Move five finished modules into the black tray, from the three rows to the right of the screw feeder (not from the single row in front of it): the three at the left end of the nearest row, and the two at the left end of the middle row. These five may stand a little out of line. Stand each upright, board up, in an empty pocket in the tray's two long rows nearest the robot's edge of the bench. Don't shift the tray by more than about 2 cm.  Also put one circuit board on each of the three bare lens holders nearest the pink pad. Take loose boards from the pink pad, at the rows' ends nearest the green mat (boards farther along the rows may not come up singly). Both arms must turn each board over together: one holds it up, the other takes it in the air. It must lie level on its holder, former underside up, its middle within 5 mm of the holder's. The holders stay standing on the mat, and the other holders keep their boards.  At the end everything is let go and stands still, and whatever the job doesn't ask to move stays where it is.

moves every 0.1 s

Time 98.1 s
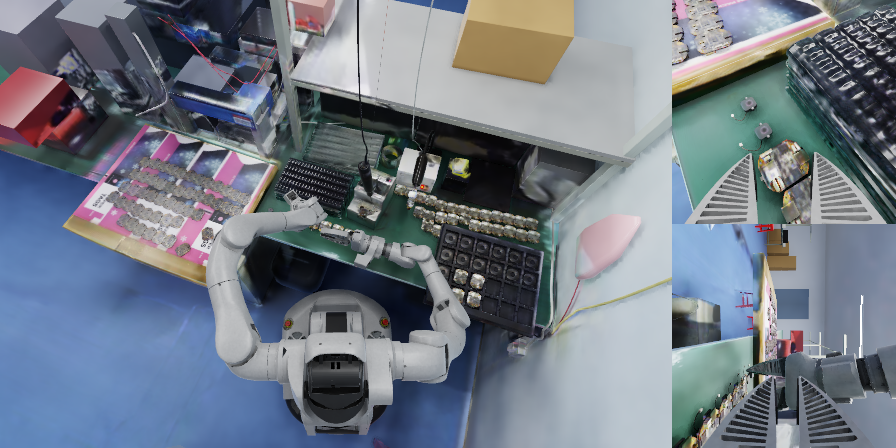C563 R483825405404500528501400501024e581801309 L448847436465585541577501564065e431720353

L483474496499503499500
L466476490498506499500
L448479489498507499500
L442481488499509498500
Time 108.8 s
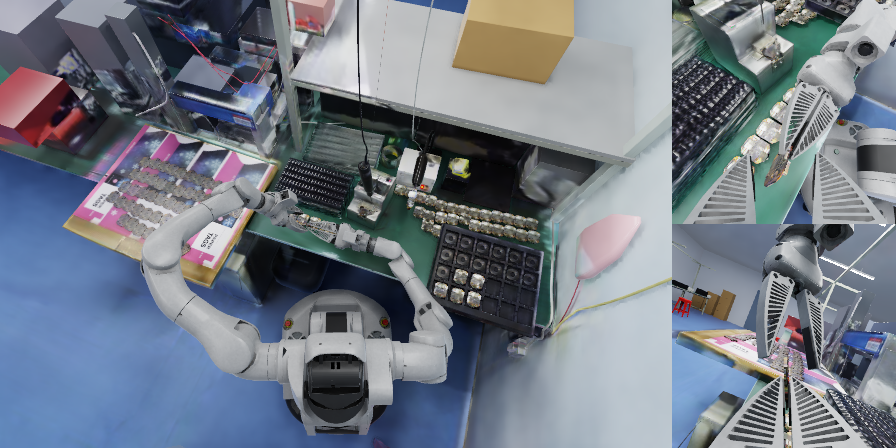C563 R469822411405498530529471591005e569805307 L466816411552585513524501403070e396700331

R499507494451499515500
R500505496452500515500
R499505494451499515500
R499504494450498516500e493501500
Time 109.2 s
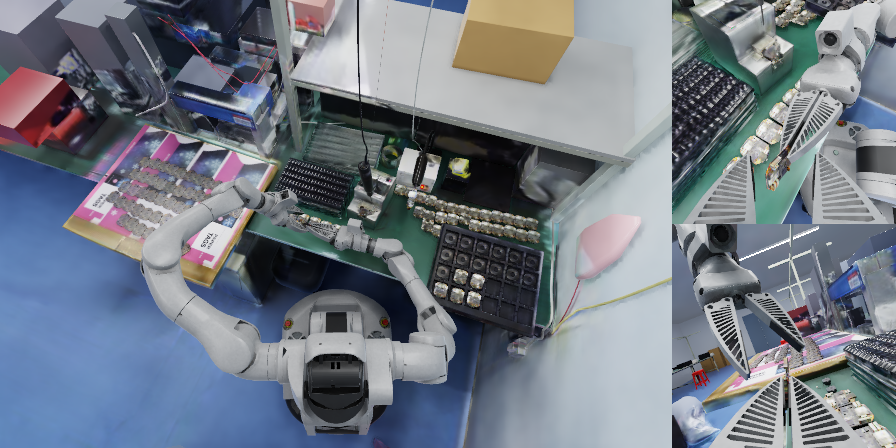C563 R469823411405499531529535589005e571806304 L466816411552585513524500403070e396700331

R499504496449499516500e487501505
R496503494448499517500
R496503494449499517500
R497501496451499516500
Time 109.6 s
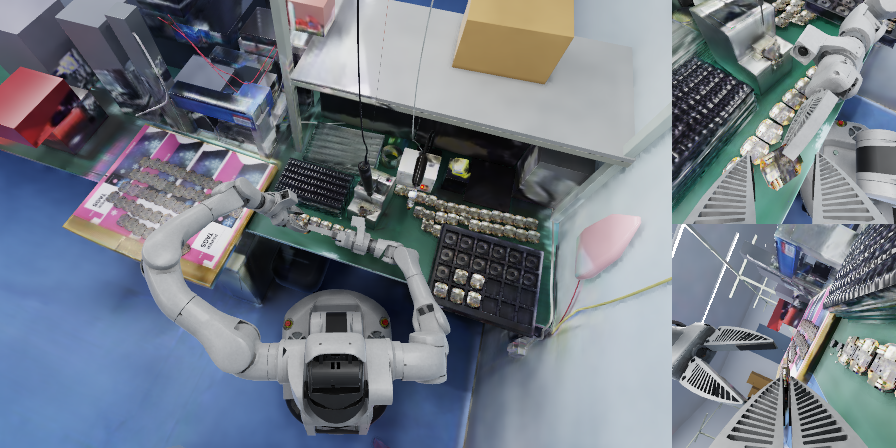C563 R470825412405501532511594531005e565805308 L466816411552585513524500403070e396700331

R496500496462498513500
R495499495473498510500
R497497499487500505500
R497498498497500502500
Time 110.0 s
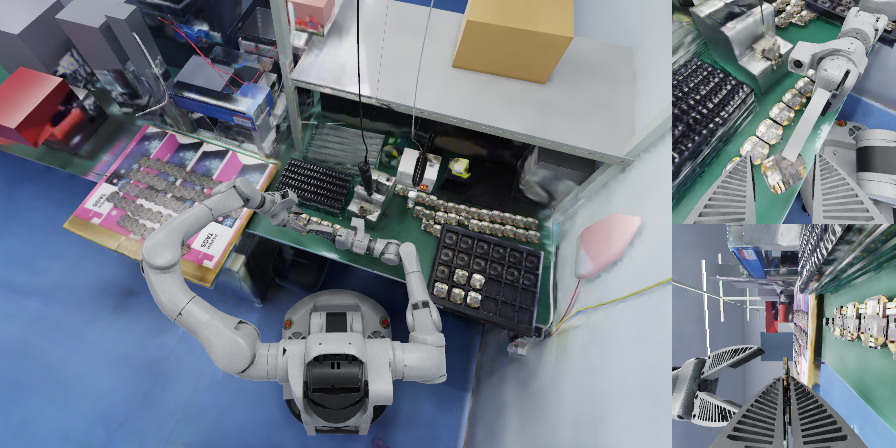C563 R469825411405501530501600500005e559804313 L466816411552585513524500403070e396700331

R499498499
hold
hold
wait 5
L498509500500499500500
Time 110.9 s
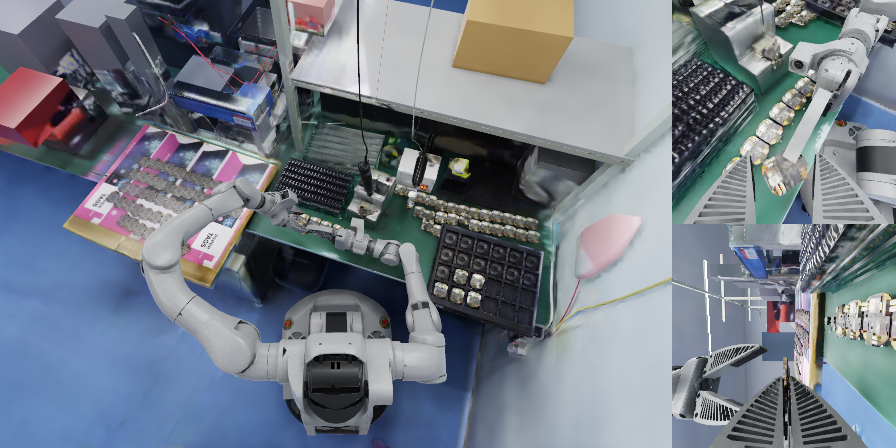C563 R469825410405500530500600499005e559804312 L466817411552584513524500403070e396700331

L497518500500498500500
L498522499
L499522499
Re508499500 L499514499
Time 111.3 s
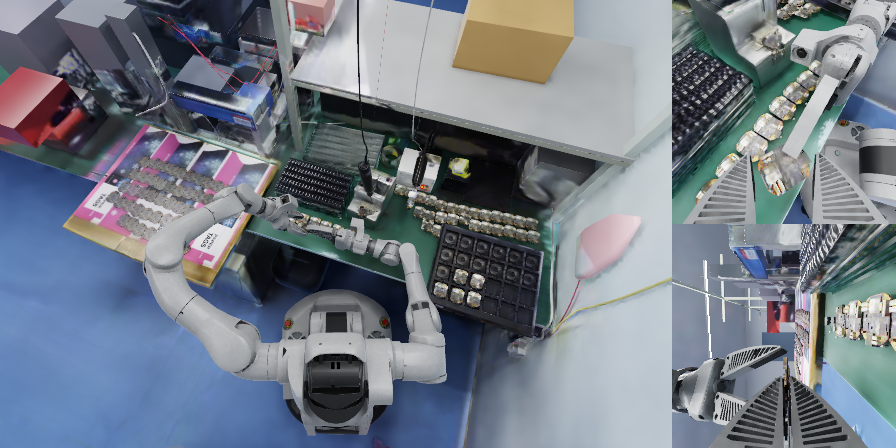C563 R469825410405500530500600499005e559804312 L466824411552584513526500403070e396704332

Re508499500 L498506500
R502500502 L499501502501500501495
R500497501 L499500502501500501495
L499500501501500501490
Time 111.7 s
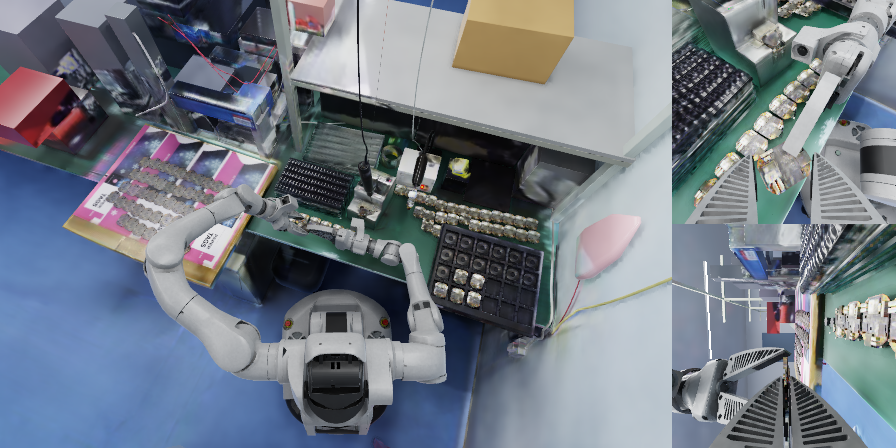C563 R469825411405500531500600499005e561804312 L466824411552584514526500403064e396704333

L499500500500500501490
R498500498 L498501500500500501490
R499500499 L498500501500500500490
R499499500500500500520 L498500501500500500490
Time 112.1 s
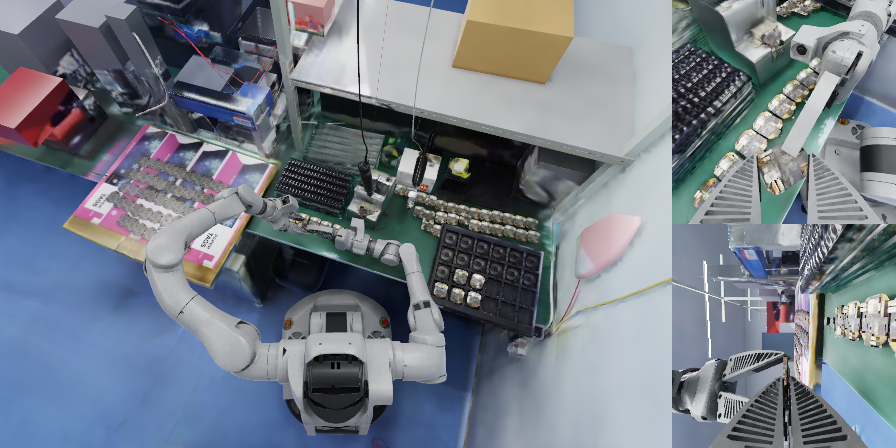C563 R469825411405500530500600499005e561804312 L466825411552585514526500403056e396704333

R500499500500500500520 L499500501500500500495
R508501497500500499513e513500498 L500500500500500500495
R516502494e519500495 L500500500500500500495
R529504493 L500500500500500500505
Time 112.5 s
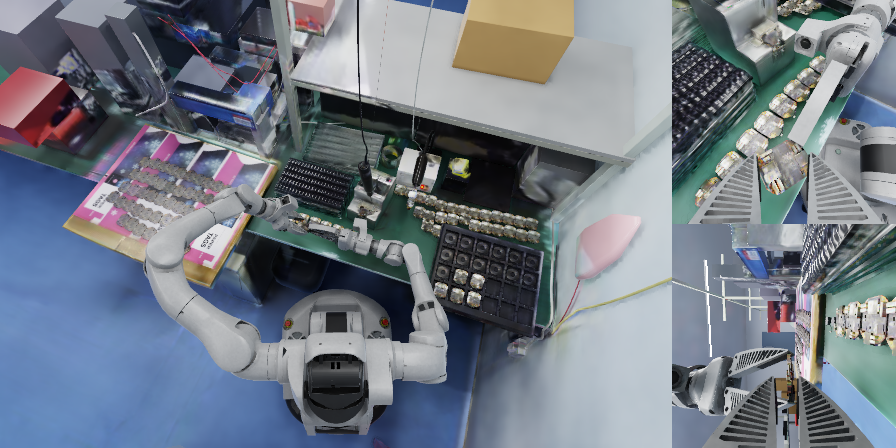C563 R473824409405500530500600500024e566804311 L466824411551585514526500403056e396704333

R534504489
R530503490 L499501503499495501500
R523503491 L497503506498489503500
R513502495e516497497 L497503509496481504500
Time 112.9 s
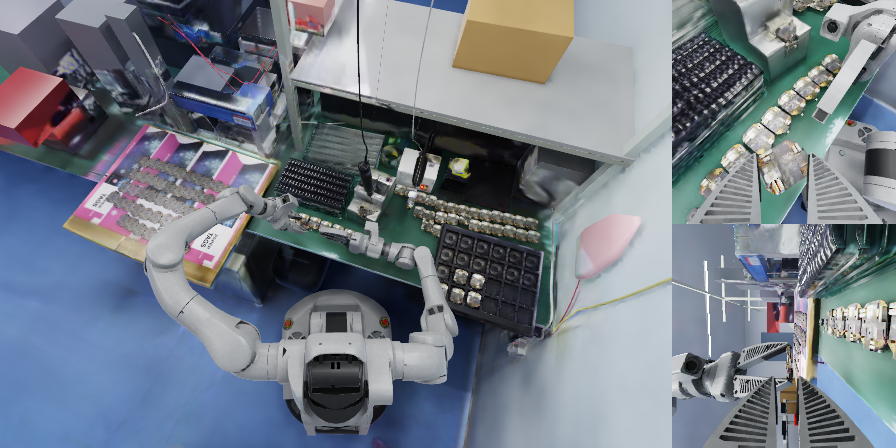C563 R483824406405501530501600500024e572804308 L464825414547586518537499407056e397703333

R505501497e513497499 L495505513494476505500
R503502501 L493507514493472507500
R502499502 L491509514492470508500e515506514
L489511512492470508500e515511516
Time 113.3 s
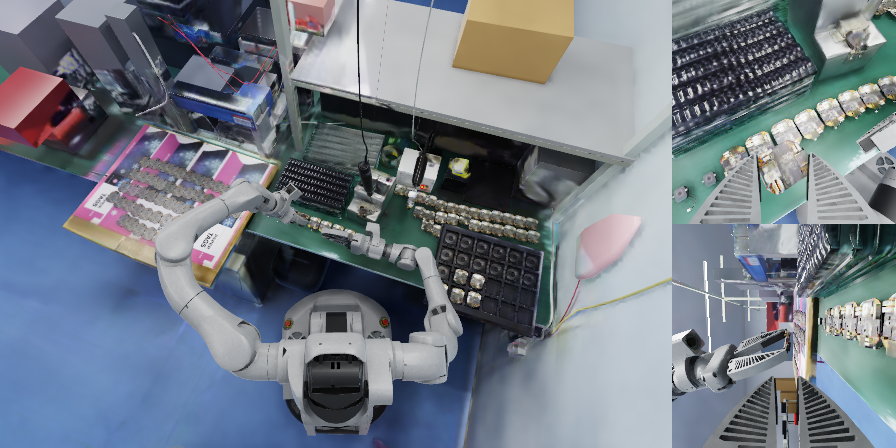C563 R484825406405501530501600499024e575804307 L461826422530591528572497431056e402702337

L486518508492469507500
Re507497502 L488516509495469506500
Re508496502 L490512511498469505500
R503500502 L491511512501469503500
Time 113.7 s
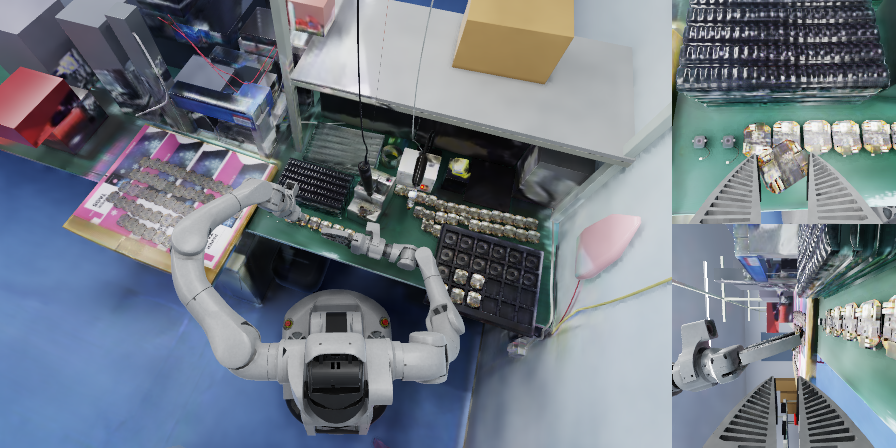C563 R484825406405501530501600499024e577803307 L456831425511595530594500465056e408706342

R500499500 L490512511503468503500
L490513507505468502500
L490514504506469501500
L489515502507469501500
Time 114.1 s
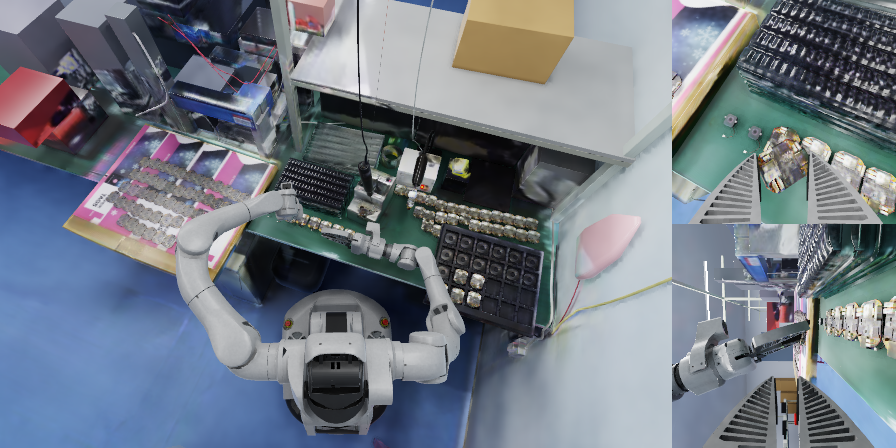C563 R484825406405501530501600500024e577803307 L450835430491592538599505511056e409710345

Re507497502 L490515502509469501500
Re507497502 L493515500509471500500
R502500502 L493514499508473500500
L496506502506480501500e537497511
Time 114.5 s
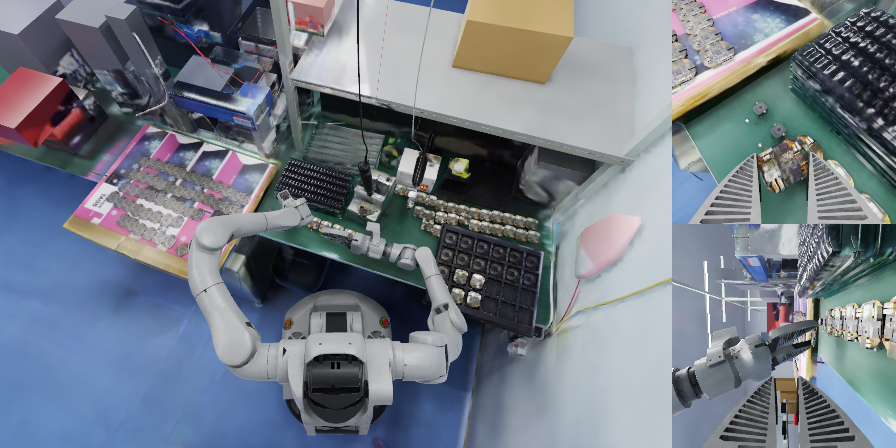C563 R484825406405501530501600500024e578803307 L444841431471587541584502555056e419715350

L499501505505486501500
L501499504503493500500
hold
L499502498
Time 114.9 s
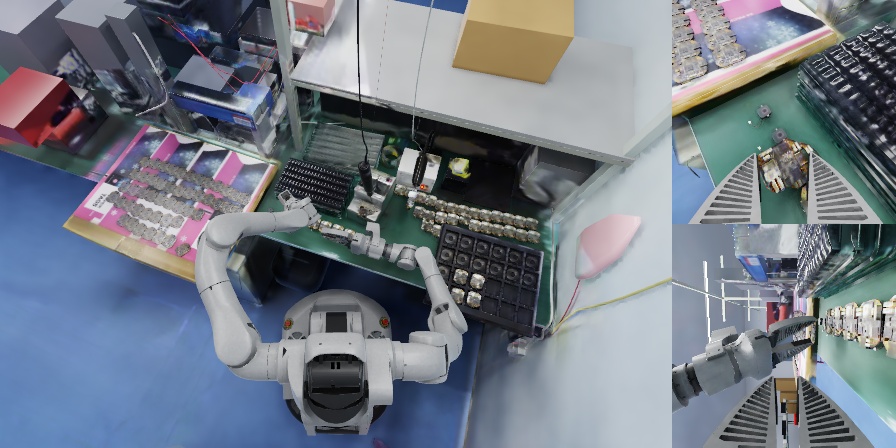C563 R484825406405501530501600500024e579803307 L444841432467585542579500562056e425715351

L499502498
L499502498
L500501498
hold
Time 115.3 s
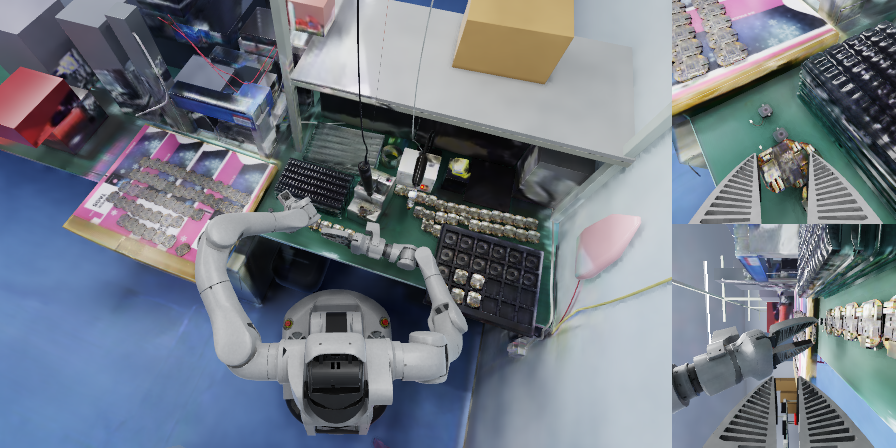C563 R484825406405501530501600500024e579802307 L444841432467585541578500562056e425715351

hold
L493504507500499500500
L486508515500498500500
L482511520500497500500
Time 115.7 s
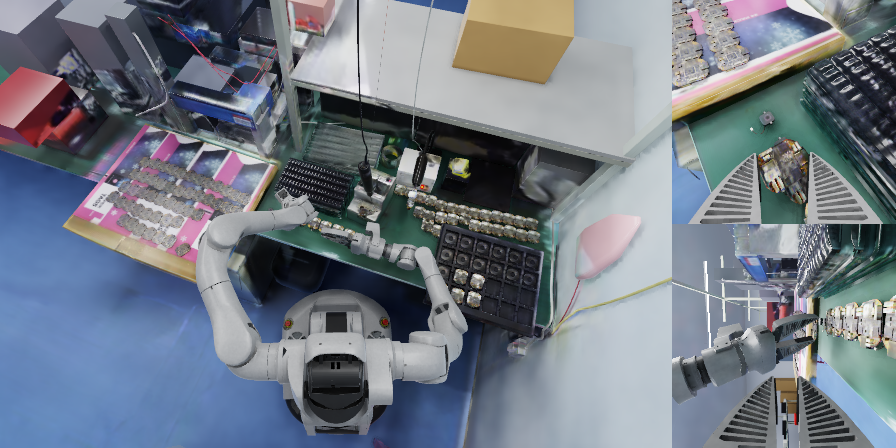C563 R484825406405501530501600500024e579802307 L441842435466585541577500564056e425716352

L482512521500497500500
L490514514
L497516506
L502512501
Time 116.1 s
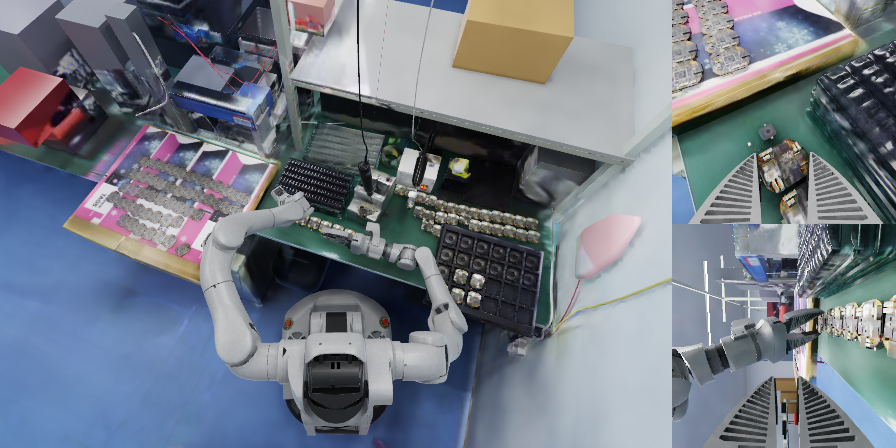C563 R484825406405501530501600500024e579802307 L436848440464585540575501566056e427722353

L502507500
L501502501
hold
L501500502
L501500502
L501499502
hold
Le497503500
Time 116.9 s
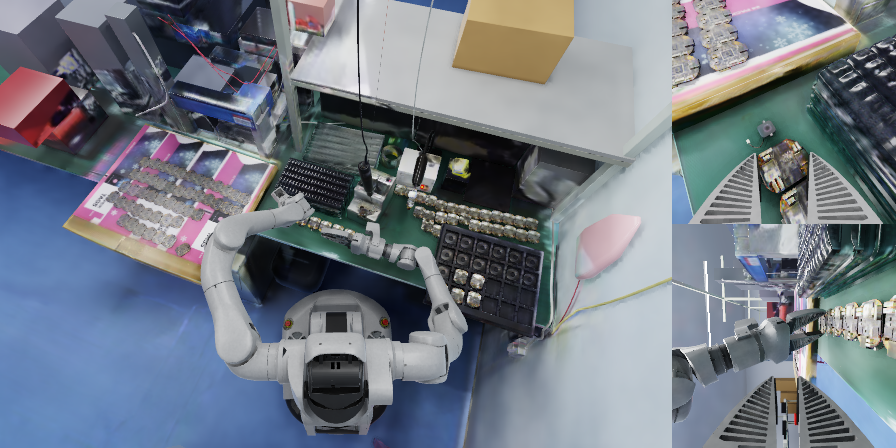C563 R484825406405501530501600500024e579802307 L436849440465585540575500566056e427723353

Le497503500
L498502498
hold
hold
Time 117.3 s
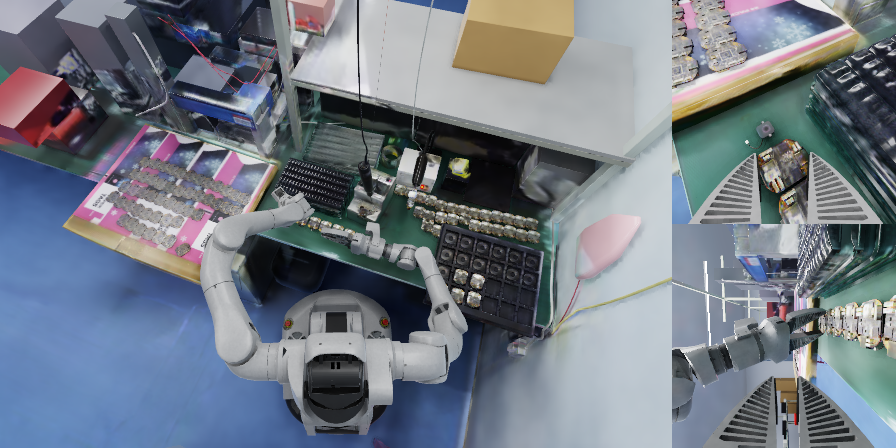C563 R484825406405501530501600500024e579802307 L436849440465585540575500566056e427723353

L500500500500500500514
L500499500500500500511
L500499500500500500506
hold
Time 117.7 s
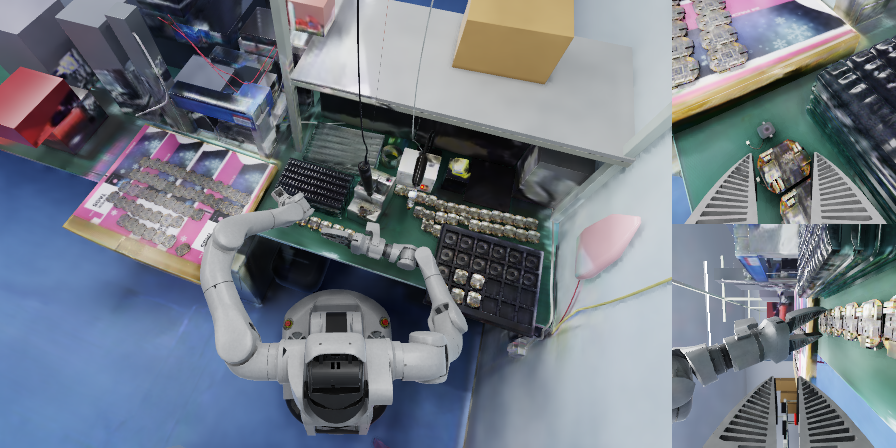C563 R484825406405501530501600500024e579802307 L436849440465585540575501566066e426723353

L501488500
L501476500
L488469496500505500500
L475470490499511500500
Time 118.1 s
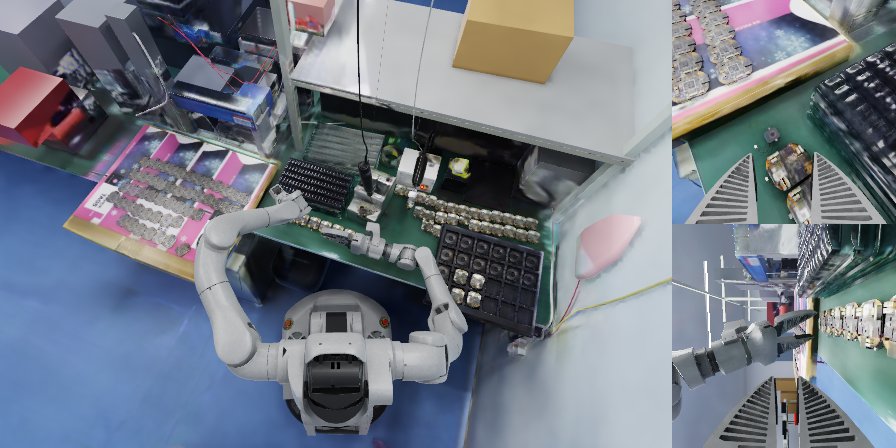C563 R484825406405501530501600500024e579802307 L433842438466585541579502561066e419716349

L455474484498518499500
L444478479498523499500
L439481474498525499495
L442481474498526498495
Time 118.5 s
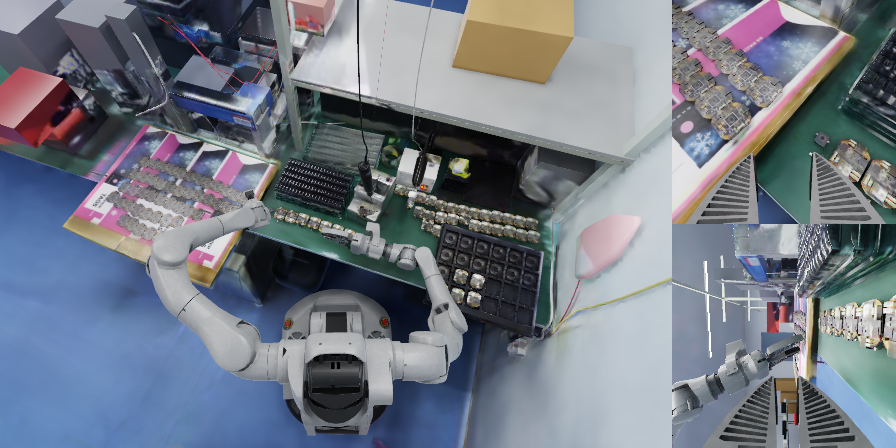C563 R484825406405501530501600500024e579802307 L411836428481587546595505530062e395706333

L441484474498526498500
L441486475498526498500
L443489477498524498500
L447491478498522498500
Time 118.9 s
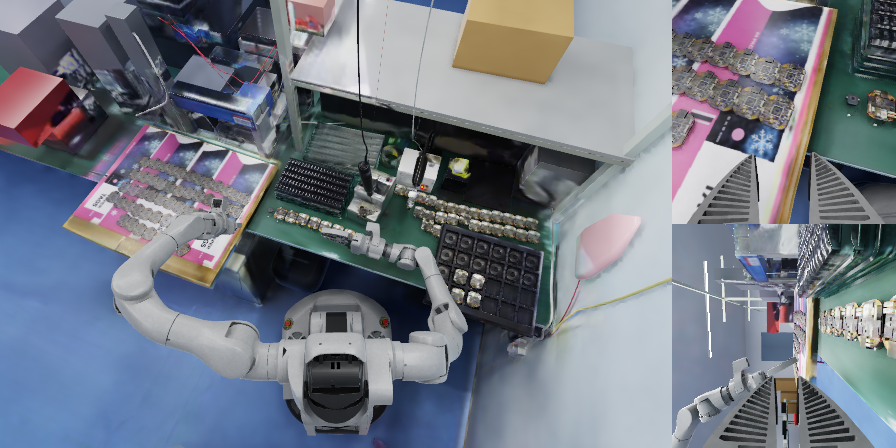C563 R484825406405501530501600500024e579802307 L388834417501589546599504490060e380705312

L451493479498520499500
L453493481498520499500e487512478
L452493482498521499500e490514485
L448501474497521498500
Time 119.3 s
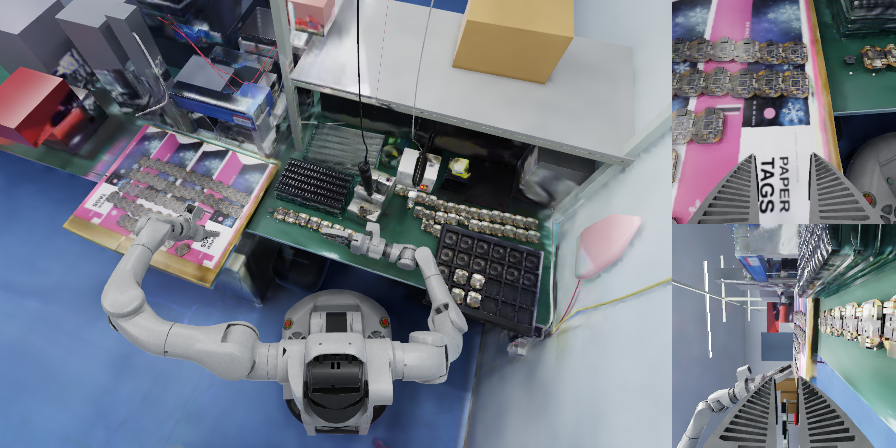C563 R484825406405501530501600500024e579802307 L369832408516590540591503459060e376709305

L454501477498519498500
L461499482499517500500
L466500485498516501500
L469502486498514501500
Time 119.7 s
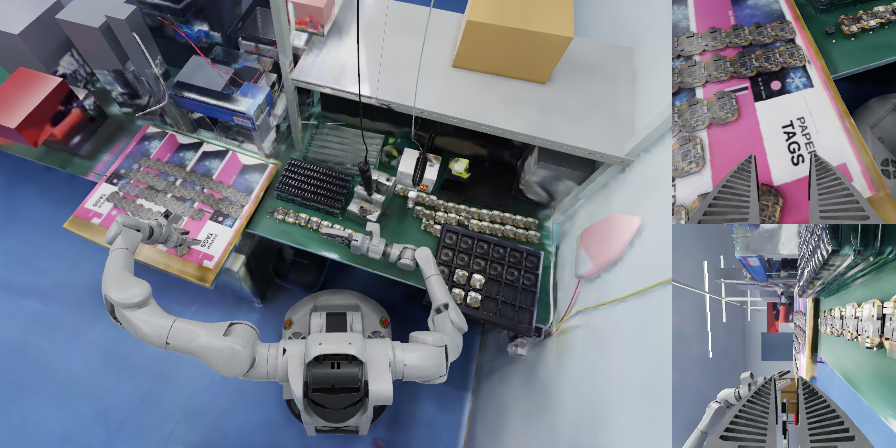C563 R484825406405501530501600500024e579802307 L354831401526591534578501438060e377713311

L470508484498511501500e508524526
L472512484498508500500
L474519481498504501500
L478521484
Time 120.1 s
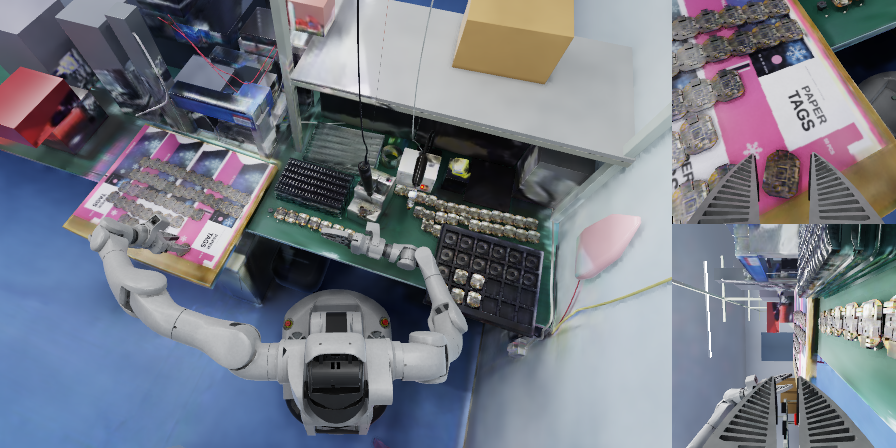C563 R484825406405501530501600500024e579802307 L343834396528591530572501431060e381722321

L489511493e507524514
L496507495e505513509
L502498503
L502496504
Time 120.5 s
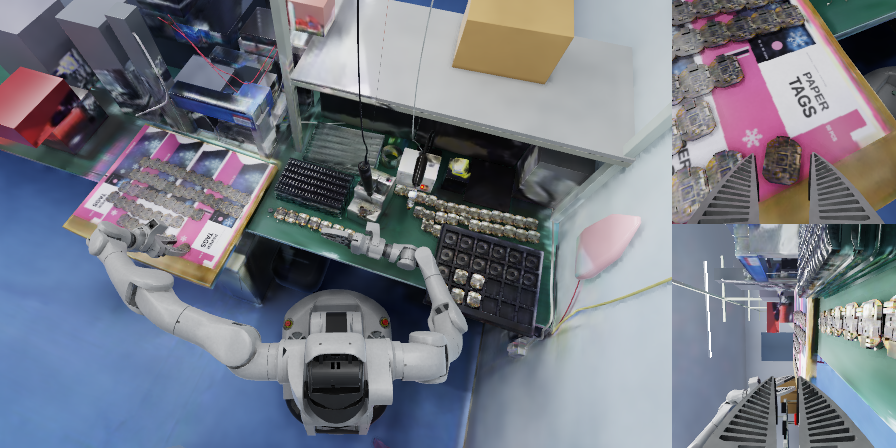C563 R484825406405501530501600500024e579802307 L341837393527592529572500431060e382727324

L502497504
L502498503
L501498502
hold
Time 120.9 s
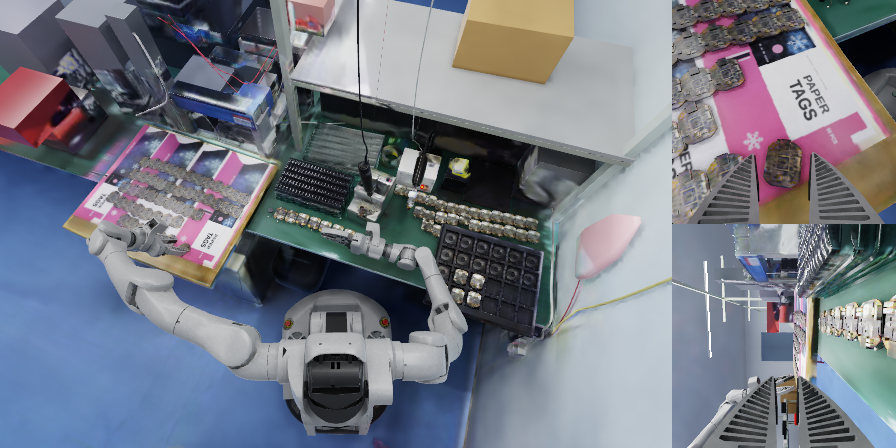C563 R484825406405501530501600500024e579802307 L341836394528591530572501431060e382727324

hold
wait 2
L500505500e501506503
L501510500500498500500e501506502
L500514498
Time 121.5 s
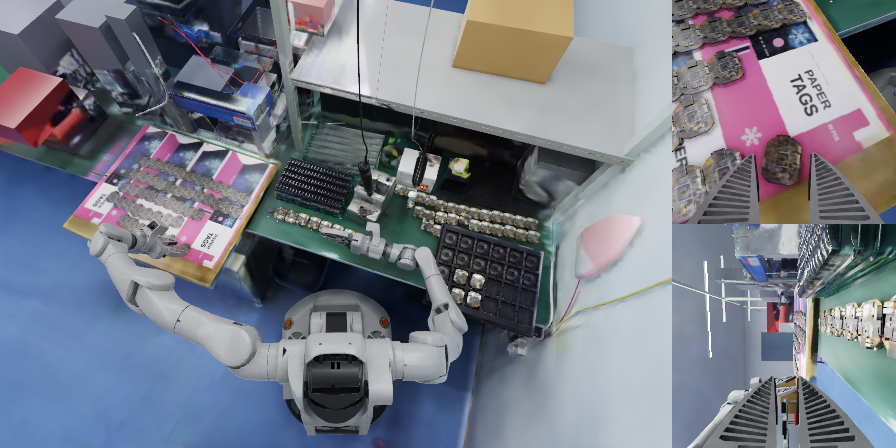C563 R484825406405501530501600500024e579802307 L341839393527592530573500432060e383728324

L503509505500498499500
L501508501
L499508496e496500495
L499504498e495497494
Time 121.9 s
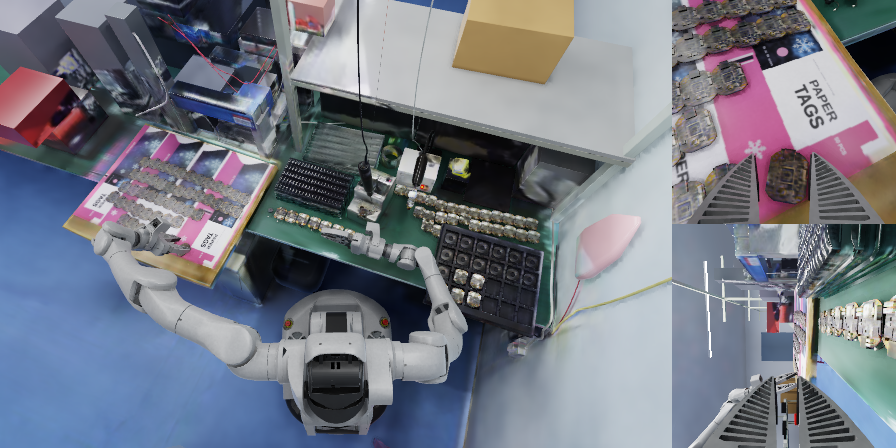C563 R484825406405501530501600500024e579802307 L342840397528591532574501432060e383730325

L495508489
L498504494499500501495
L499502497499500501495
L499500499500499500490e501499502
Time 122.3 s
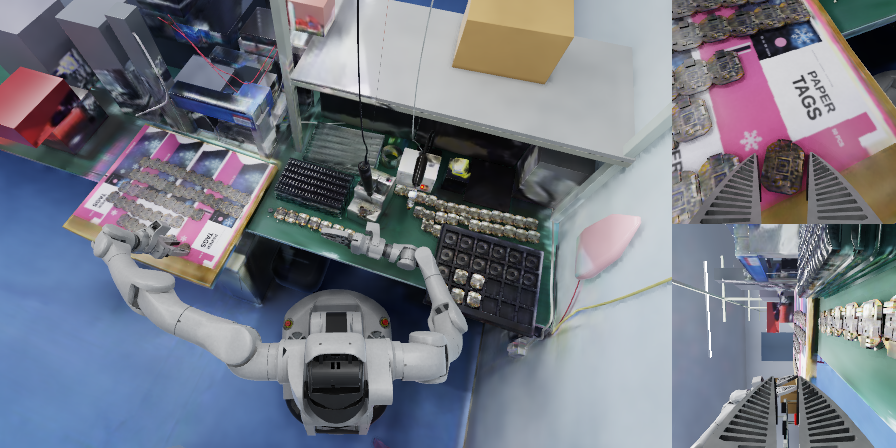C563 R484825406405501530501600500024e579802307 L342841395527591531574500433055e382729324

L499501499500500500490
L500498502500501501490
L501500501500500500490
L499501498500500500490
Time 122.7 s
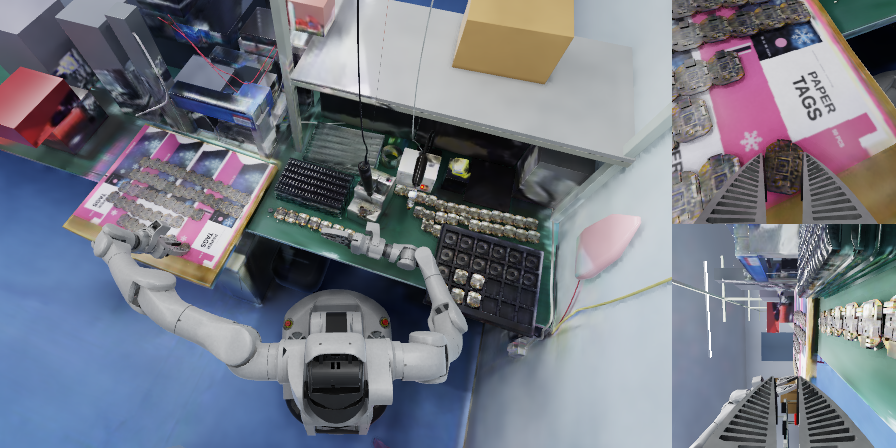C563 R484825406405501530501600500024e579802307 L342841395527591531574500433042e383730324

L499501498500500500490
L499501499500500500495
L499501499500500500495
L499501499500500500495
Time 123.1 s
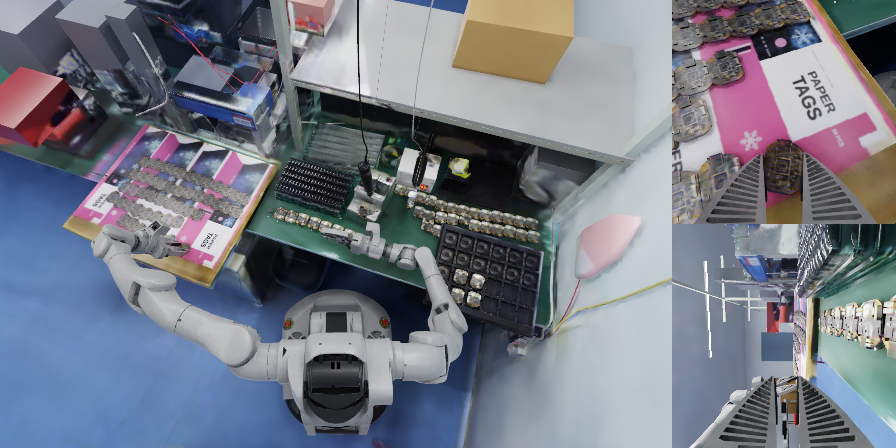C563 R484825406405501530501600500024e579802307 L342841395528591531574500433041e382730324

L499501499499500500505
L499489499
L500477500e493474488
L517471514501502500500e493464485
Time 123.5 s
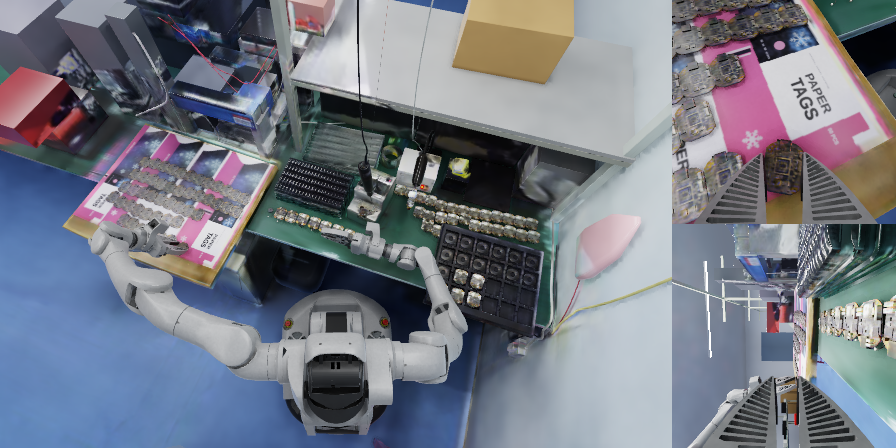C563 R484825406405501530501600500024e579802307 L342837394527592529573499432041e382725323

L531475522502503499500
L547479537502505499500
L554487541501506500500
L558492541501507500500
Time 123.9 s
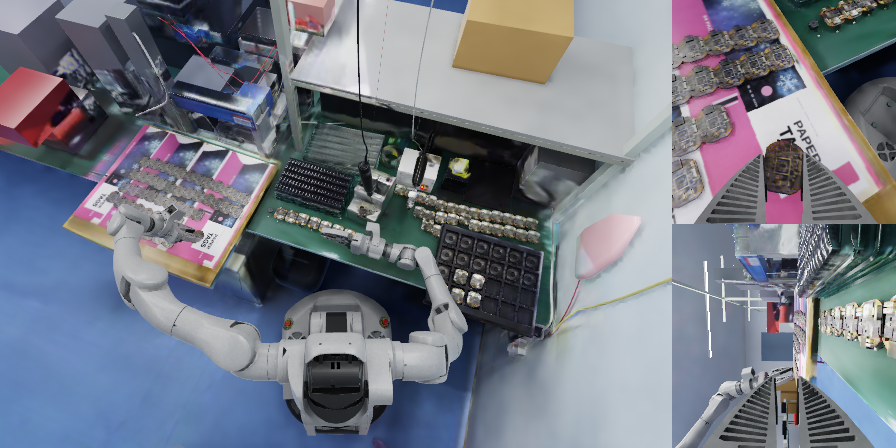C563 R484825406405501530501600500024e579802307 L360832407529591528569500427041e384716324

L559493541501507500500
L560495539500508500500
L560497537499508499500
L562498531499508500500
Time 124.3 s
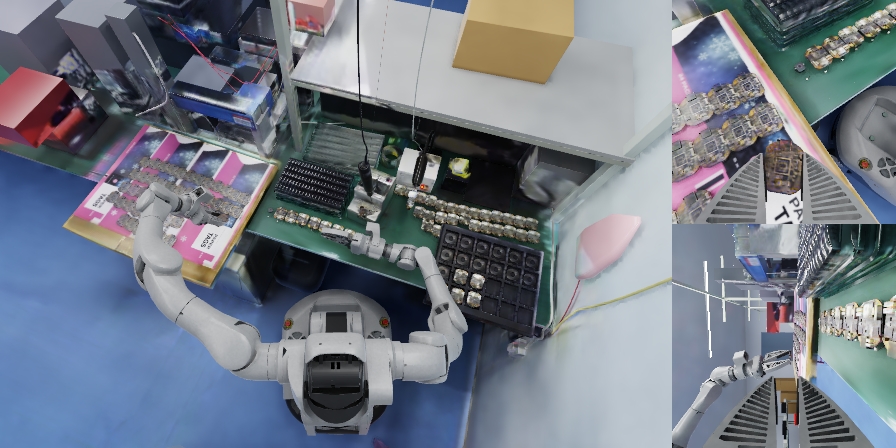C563 R484825406405501530501600500024e579802307 L383829423532591525561501421041e392714333

L564499524499508500500e518497515
L569496516500509499500e511492507
L565501503499509500500
L567496496499509500500
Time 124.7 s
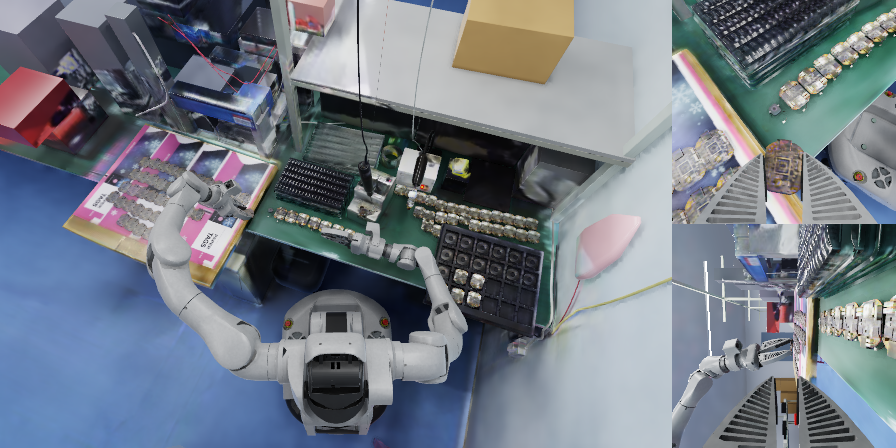C563 R484825406405501530501600500024e579802307 L409829428535591521551500414041e397711337

L569492491500510500500
L569492484500510499500
L568491479500510499500e495488492
L566491477500509499500e495492493
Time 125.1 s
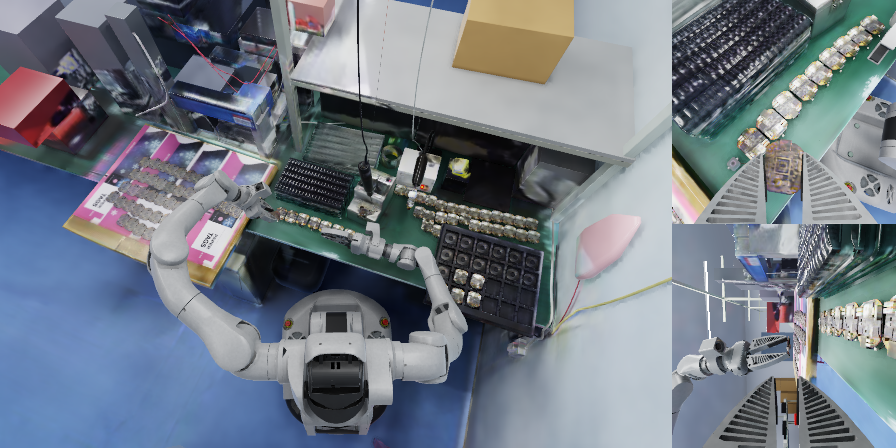C563 R484825406405501530501600500024e579802307 L437825422538591516538501407041e398704335

L561498473499509500500
L559497474499509500500
L560494476500509499500
L546496482500507500500
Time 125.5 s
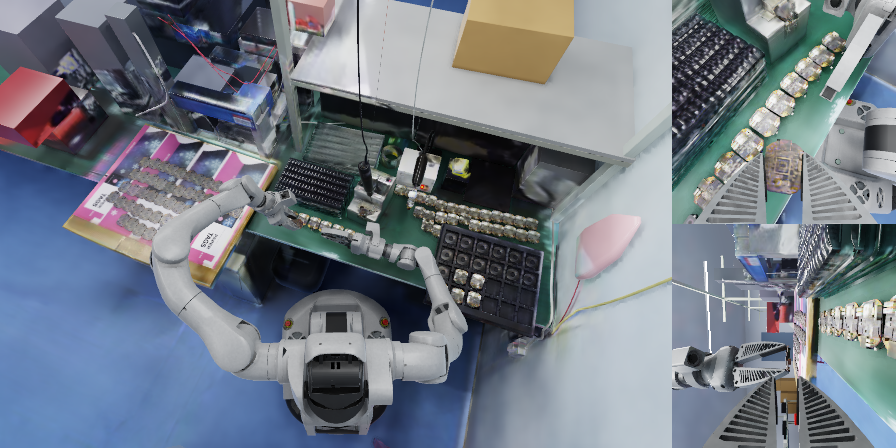C563 R484825406405501530501600500024e579802307 L460824413539591512526501404041e400702335

L534497486499505500500e505501504
L518498493e500504502
L504504494
L500503497
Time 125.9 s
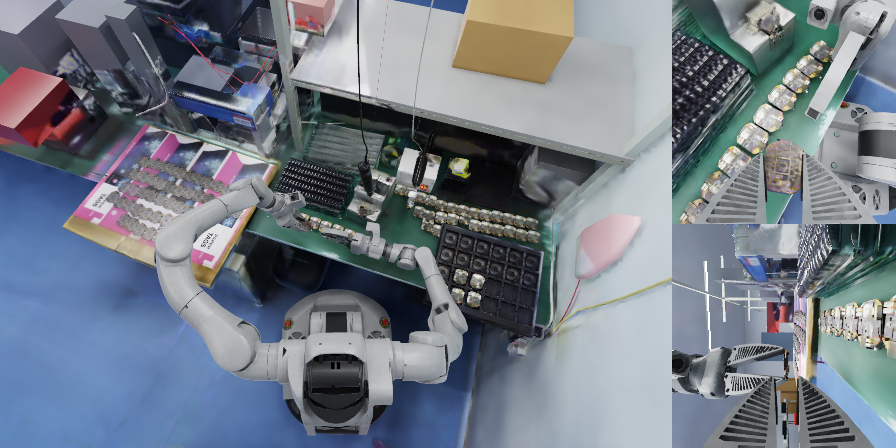C563 R484825406405501530501600500024e578803308 L466823411540591510523500403041e401702336

hold
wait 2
R491500503
R482500507
R472500510
